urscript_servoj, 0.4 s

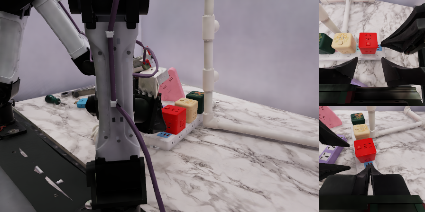R joints 55 85 19 38 51 21, 269 -122 66, 95 2 -31, 3 -100 1, 0. L joints -38 107 48 34 36 13, 305 -45 76, 21 -92 -34, -97 -23 3, 78. Camera -208 -612 369, 65 68 -34, 73 -69 0
servoj([0.9669, 1.4810, 0.3272, 0.6694, 0.8913, 0.3714]) # right
rq_move(255) # right
servoj([-0.6668, 1.8623, 0.8447, 0.5902, 0.6334, 0.2295]) # left
rq_move(27) # left

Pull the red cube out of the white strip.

servoj([-0.6706, 1.8678, 0.8294, 0.6489, 0.5962, 0.2168]) # left
